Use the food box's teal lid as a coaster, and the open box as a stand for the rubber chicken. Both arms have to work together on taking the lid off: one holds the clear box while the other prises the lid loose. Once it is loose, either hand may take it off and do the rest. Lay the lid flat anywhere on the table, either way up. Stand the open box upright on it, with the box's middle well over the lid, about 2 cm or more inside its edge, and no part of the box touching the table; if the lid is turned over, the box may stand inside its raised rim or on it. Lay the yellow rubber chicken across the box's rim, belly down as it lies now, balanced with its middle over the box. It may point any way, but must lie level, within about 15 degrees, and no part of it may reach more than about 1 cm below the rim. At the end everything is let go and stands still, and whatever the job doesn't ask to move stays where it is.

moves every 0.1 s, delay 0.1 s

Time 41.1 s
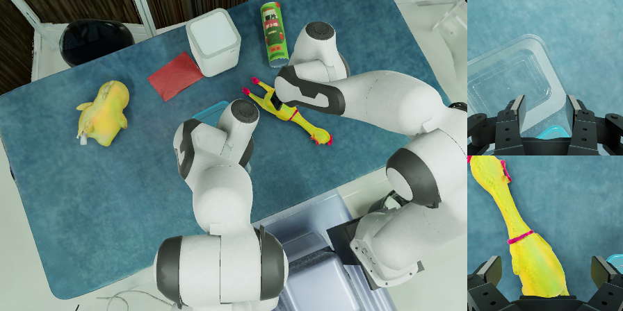C577 R543829370491598482414483451085e595696298 L485834326481597487402482505040e495693248

R502500502506489498500 L494499492503488487500
R502500501506489498500 L494499491505487487500
R502500503507489498500 L494498491506487488500
R502500503506490498500 L496499493507488489500
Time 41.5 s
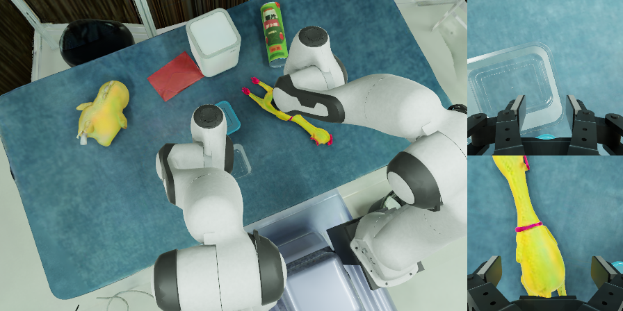C577 R543829371495599489422490439085e595696297 L483834323499600490401498487040e494692244

R502501502504492498500 L497499494506490491500
R502501501504493499500 L498499495505492493500
R501500501504493499500 L497499496505492494500
R502500500504493499500 L497499496506492495500
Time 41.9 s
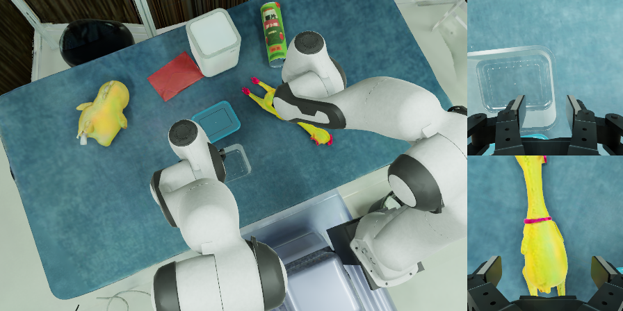C577 R543829373498600496429496429085e595696296 L480835321512599499405511472040e495691241

R501500501503493498500 L497499495506492495500
R502500501502495499500 L499498497505495497500
L501498500503498498500
R502501499 L502498501
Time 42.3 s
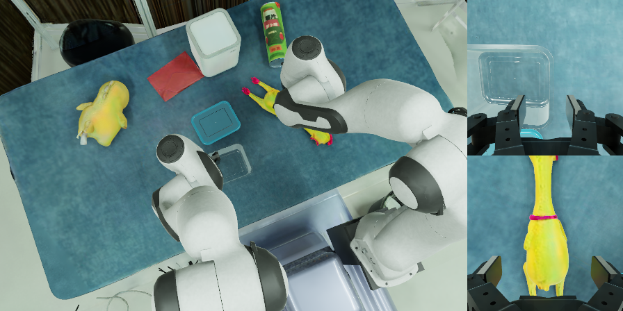C577 R543828373500600500435500424085e596695295 L479835319517598507409519464040e495691239

R502501499 L502499500
hold
hold
hold
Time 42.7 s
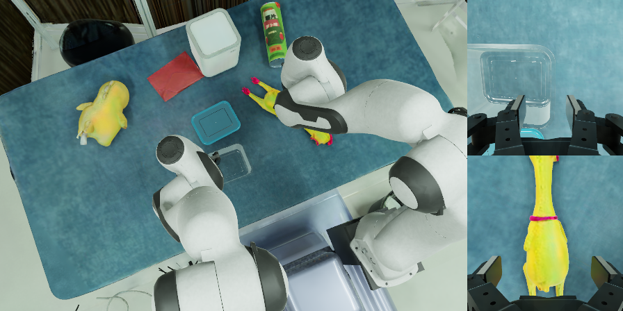C577 R544829373500600500435500424085e596695295 L479835319518598507409519464040e495691238

hold
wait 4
R499515501 L500509500
R499530501 L501518500
R498535502 L500522501
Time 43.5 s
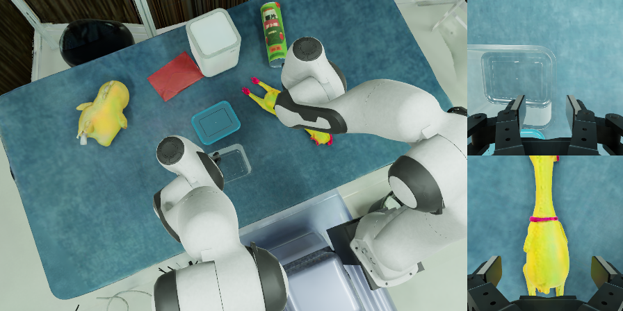C577 R544832373500600499435499424085e595696296 L480836319518598507409520464040e495691239

R498531502501499500500 L500518502
R497523502 L500512503
R498522500 L500510502
R499521500 L500511501
